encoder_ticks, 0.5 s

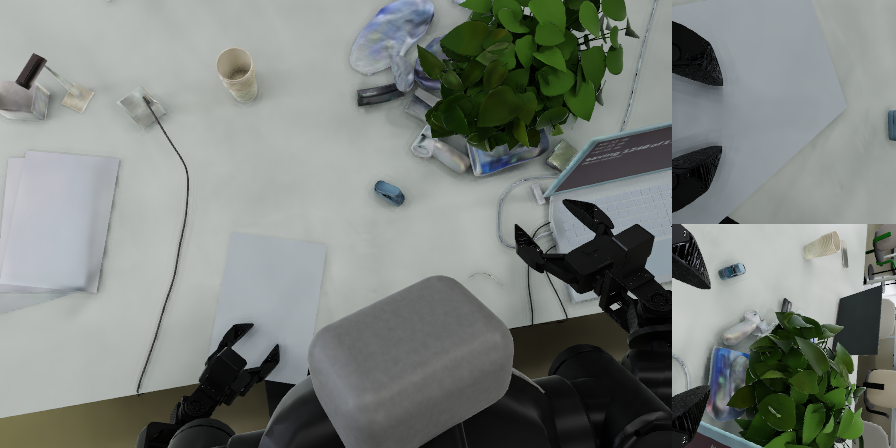R joints 58 -9 -48 -160 -31 44 32, 272 -328 237, 79 24 -57, 28 -96 -1, 92. L joints 65 21 10 -129 -10 9 -35, 141 204 9, 46 -51 -73, -75 -66 -1, 61. Camera 156 48 1130, 17 -3 -98, -18 -98 0
2711,1944,1502,229,1700,2547,2411,92,2785,2291,2163,584,1937,2152,1653,61

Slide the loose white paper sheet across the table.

2711,1944,1502,229,1700,2547,2411,92,2810,2298,2158,589,1944,2137,1680,60
